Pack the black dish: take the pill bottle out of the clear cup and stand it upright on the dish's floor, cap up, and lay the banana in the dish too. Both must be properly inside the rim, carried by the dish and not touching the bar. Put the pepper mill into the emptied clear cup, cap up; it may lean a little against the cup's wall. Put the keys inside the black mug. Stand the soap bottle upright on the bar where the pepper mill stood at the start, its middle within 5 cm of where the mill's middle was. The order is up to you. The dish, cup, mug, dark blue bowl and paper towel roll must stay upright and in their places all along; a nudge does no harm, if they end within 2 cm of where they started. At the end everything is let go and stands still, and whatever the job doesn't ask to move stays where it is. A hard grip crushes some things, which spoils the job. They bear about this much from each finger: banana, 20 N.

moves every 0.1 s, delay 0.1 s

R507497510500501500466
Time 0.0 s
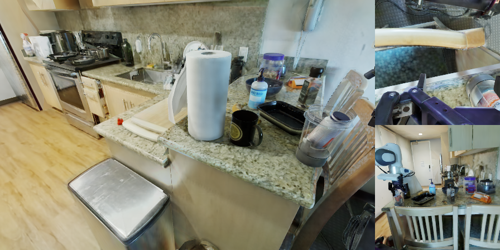C532 R624566356493600496428493431088e688480256

R515494519501503500466
R515490534501505500469
R513487546502507499479
R509486552502507499488
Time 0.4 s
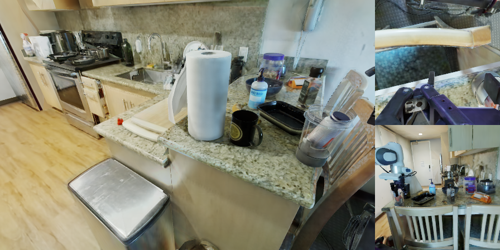C532 R626564360492600497425492434062e687479257

R498490553502508498500
R488493553502508498500
R481496553501509497500
R483497540500507498500
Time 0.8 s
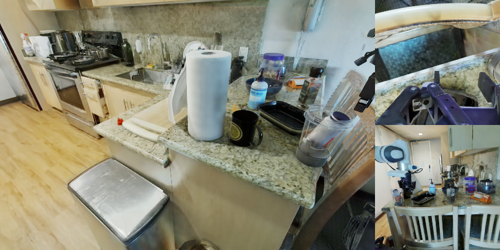C532 R626562373492600500421494439054e681474265

R475499536500507499500
R467499534501508500500
R460499536501508500500
R468499528501507500500
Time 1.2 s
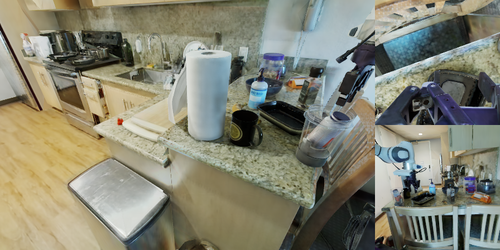C532 R620562383494600501417496444054e674470275

R466501527500507500500
R463503528501507500500
R457503530501508501500
R465502524501506501500
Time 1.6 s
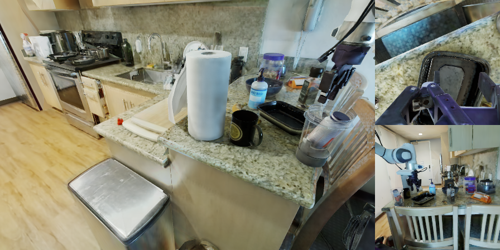C532 R610563391495600503414497449054e667468284

R463503524500506500500
R461504525501507500500
R455505527501508501500
R463504522501506501500
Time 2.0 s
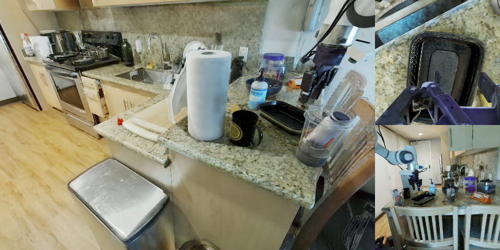C532 R602564395496600504412498453054e661468291

R462505522501506501500
R460505523501507501500
R454505525501508501500
R463503520501506501500
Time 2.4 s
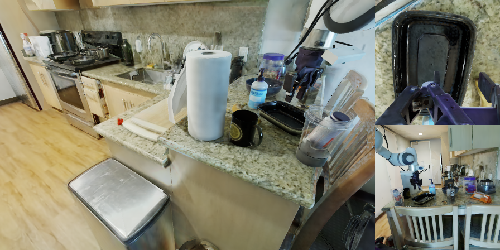C532 R592567400496600506409499458054e655468298

R461505522501507501500
R460505524501508501500
R455505527501508501500
R463504522501506501500
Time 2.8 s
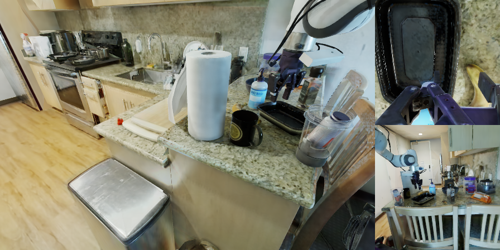C532 R581568405497600507407500463054e648470305

R462504524501507501500
R461504526501508501500
R456504530502509501500
R465503524501507501500
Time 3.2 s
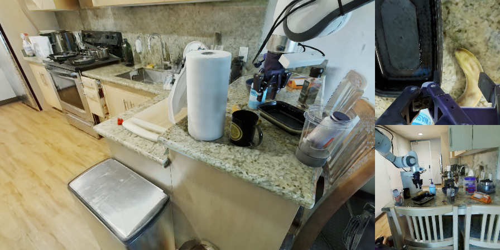C532 R570570412497600508405500469054e641473312

R467503525501506500500
R471502526501506500500
R472501525501506500500
R475500522500505499500
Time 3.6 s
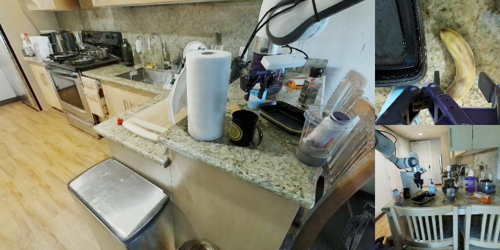C532 R562572417497599510404499473054e635477317

R479500518500505499500
R483499516500504499500
R487499514500504499500
R489498512499503499500
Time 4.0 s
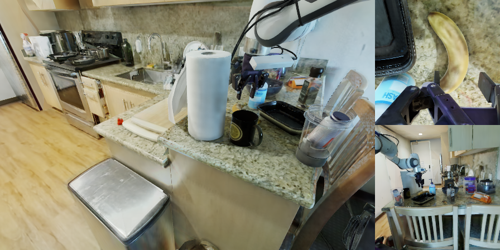C532 R557573422497599511403499476054e631480322

R491498511499503499500
R491498510
R491498510
R492498508
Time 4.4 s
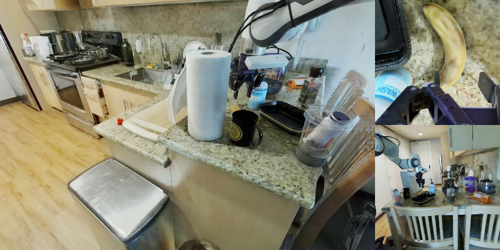C532 R554573425497599511403500477054e628483324

R494498506
R496497504
R497497502
R498496501
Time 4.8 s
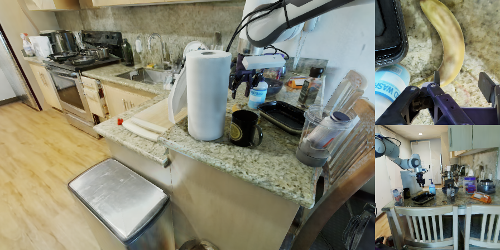C532 R553574426498599511403500478054e627484326

R498497501
R499498501
hold
hold
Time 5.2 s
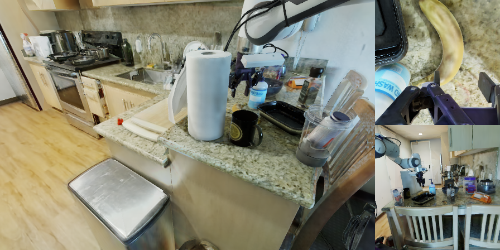C532 R553573426498599510402500479054e627484326

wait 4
R501512499500501500500
R501523499
R502534498
R501539499501501501500
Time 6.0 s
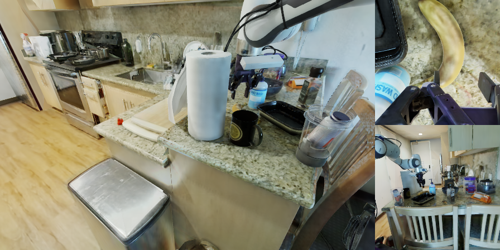C532 R553577426499600509402501480054e626485327

R501531499
R501526499
R500521499
R500518499
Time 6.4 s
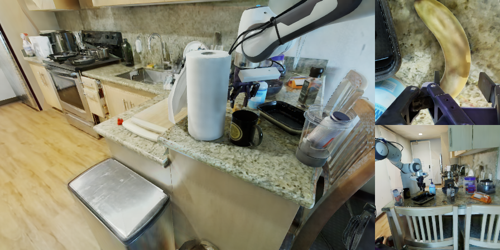C532 R553585426500600509402501480054e624487329

R500514499
R500512499
R500511499
R500511499
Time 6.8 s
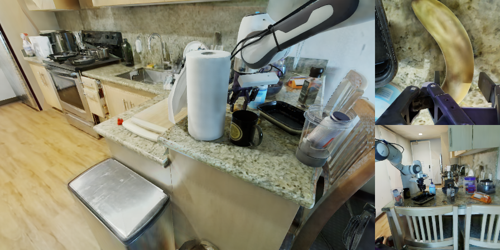C532 R553589426500600509402501480054e624488329

R500511499
R500511499
R500511499
R500508499
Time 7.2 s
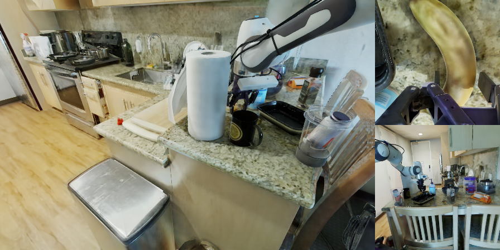C532 R553592426500600509402501480054e623489330

R500506499
R500503499
R500502499
R500502499
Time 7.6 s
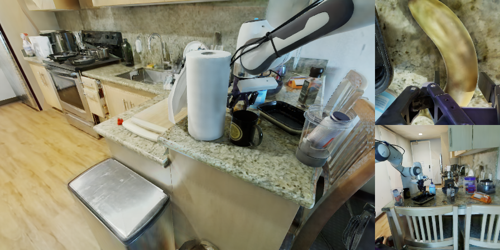C532 R553593426500600509402501480054e623489330

R500502499
R501501498
R501500497
R501498497
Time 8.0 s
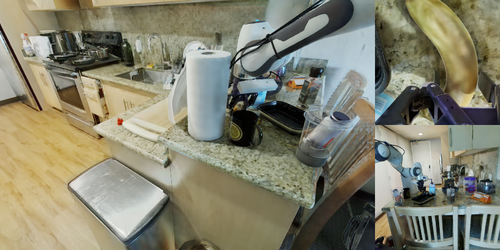C532 R553595427498599510402500481054e623489330

R501497497
R501496498
R501497498
R501499499
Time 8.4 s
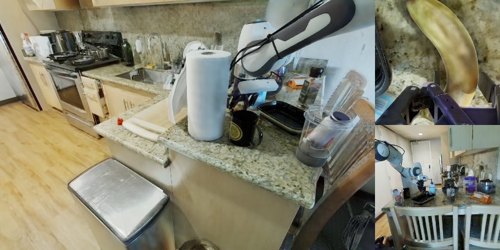C532 R553594426498599510402500481054e623488330

R500500499
hold
hold
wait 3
R500501501500500500485
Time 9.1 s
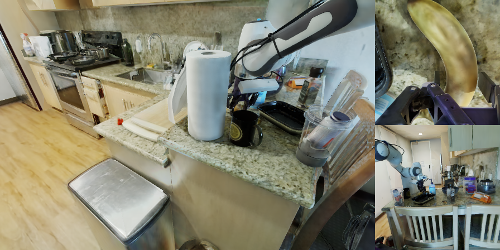C532 R553594426498599510402500481054e624488329

R500501501500500500485
R500501501500500500488
hold
hold
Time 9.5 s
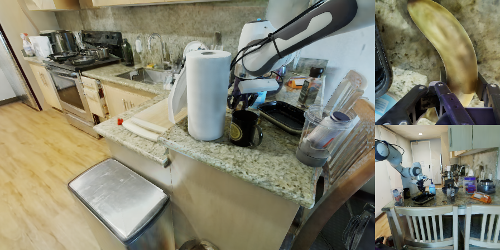C532 R553594426498599510402500481039e624488329

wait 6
R500501501500500500494
R500501501500500500494
R500500501500500500495
hold
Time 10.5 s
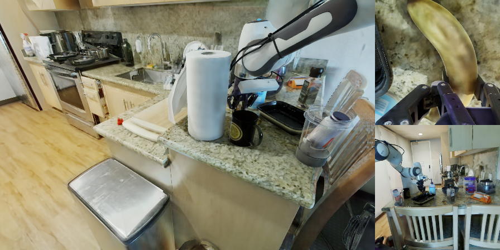C532 R553594426498599510402500481033e624488329

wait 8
R500493500
R500486500
R499480496500498500500
R497473490500497500500
R498468475500493499500
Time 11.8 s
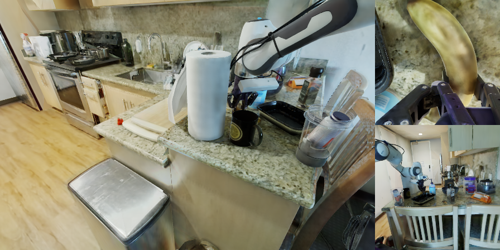C532 R553592427497599511402499481033e624488329

R499465462499490499500
R504469461499491499500
R509475464499492499500
R513481471499494499500
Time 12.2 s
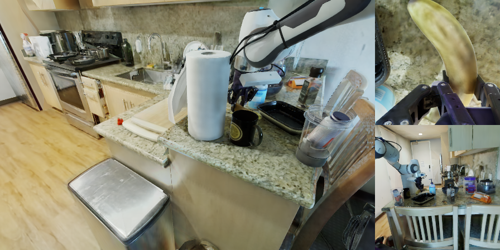C532 R551585420496599511403499474033e626484325

R514486476499495498500
R513488479500495498500
R511488480500495498500
R510488480500496498500
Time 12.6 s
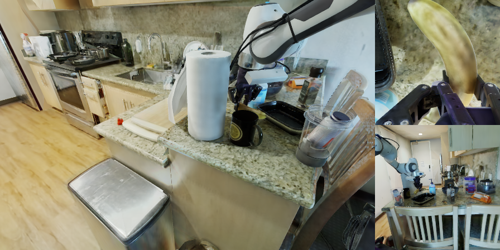C532 R553583417496599510404499472033e629481322

R509488482500496499500
R508489485500496499500
R507490488500497499500
R506491489500497499500
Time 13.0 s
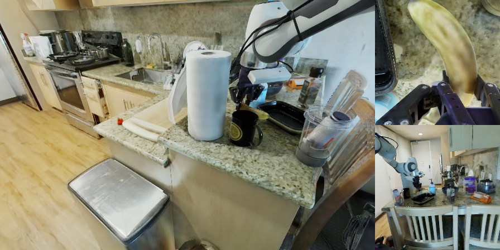C532 R554582414495599510405499470033e630480320

R506492490
R506492490
R505493492
R505494494
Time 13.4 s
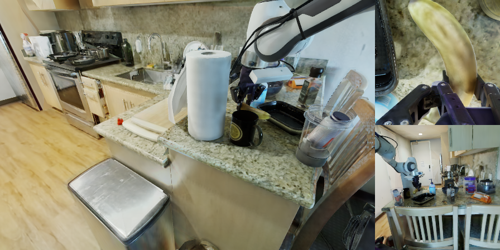C532 R554581413495599510405499469033e631479319

R504497498
R503499500
R502501502
R500502502
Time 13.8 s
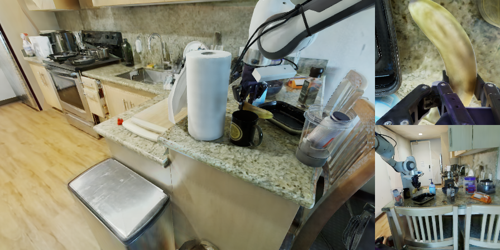C532 R555579411496599510405499468033e632478318

R499502502
R498501502
R498501502
R498501502
R498501502
R498501502
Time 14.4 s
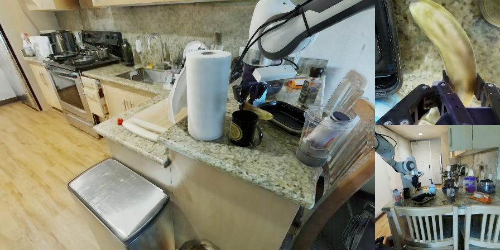C532 R555579411496599510405499468033e632478318

R498501502
R498501502
R498501502
R498500502
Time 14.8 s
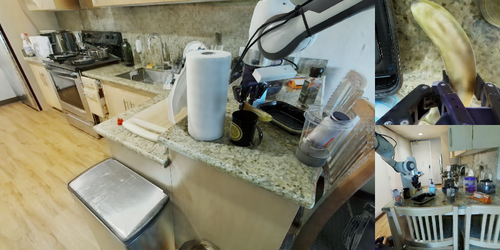C532 R556580411496599510405500468033e632478318

R498500502
R498499502
hold
hold
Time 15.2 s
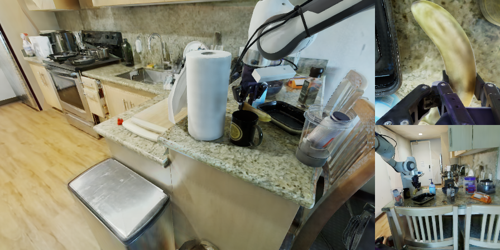C532 R555580412496599510405499468033e632478318

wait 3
R510491492500499499500
R519482485499498499500
R532478481498496499500
R544478478498495499500
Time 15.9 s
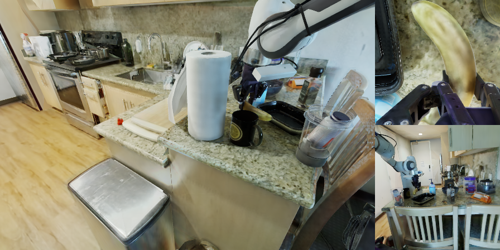C532 R556578411497600509406500467033e633477317

R553481476498494499500
R544487478498495500500
R545496483498495500500
R546503488497495500500
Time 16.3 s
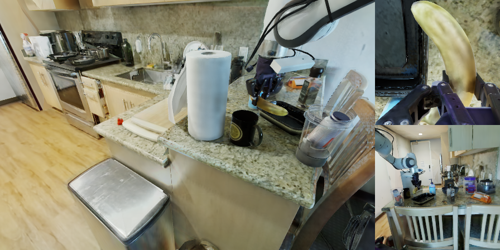C532 R567573409498600508407501462033e640474312

R548507492497495500500
R550511496497495500500
R549512499497494501500
R537509497497495502500
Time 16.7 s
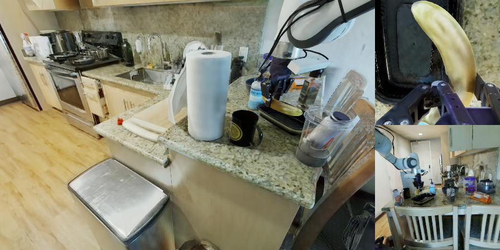C532 R581575409500600505409502458033e644472310

R531511497498495502500
R526514497498495503500
R517521496498496503500
R510525495499498503500
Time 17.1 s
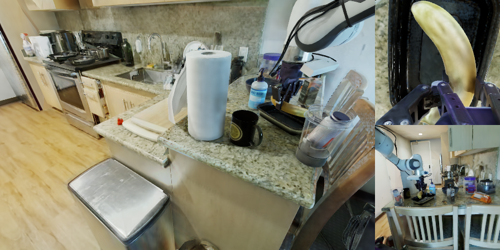C532 R591579411502600502412503453033e645472311

R503526495500499503500
R499520496500500504500
R498518497500500504500
R498515497500500504500
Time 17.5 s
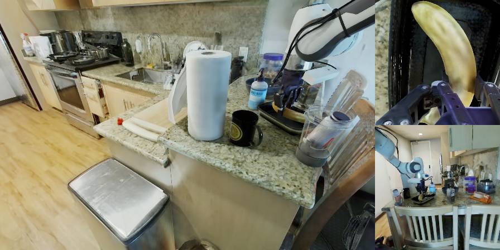C532 R593585410502600501412502452033e645472312

R499514498501500503500
R499514498501500503500
R499512498501501503500
R499512497501501503500
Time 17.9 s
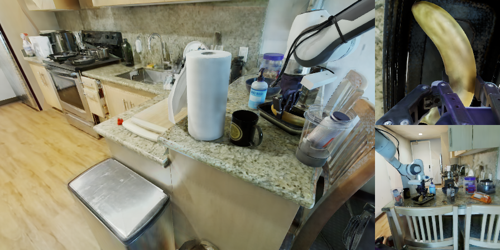C532 R593589410502600501412502452033e644473314

R499512497501501503500
R499511497500501503500
R499508497500501503500
R499506497500501503500
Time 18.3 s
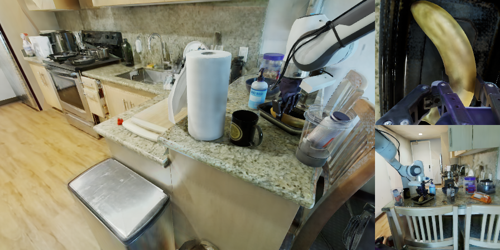C532 R593592410502600501412502452033e643473314

R498504497501500504500
R498503497501500504500
R499503497501501504500
R500502497
